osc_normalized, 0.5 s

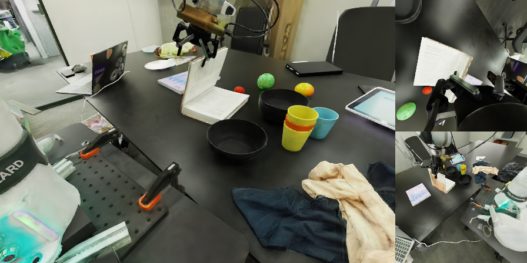R 564 176 205, -6 38 -92, -43 82 37, 90. Camera 49 -309 407, 60 54 -59, 65 -76 -3

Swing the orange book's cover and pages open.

[0.031, 0.173, -0.029, -0.375, -0.119, 0.422, -1.00]
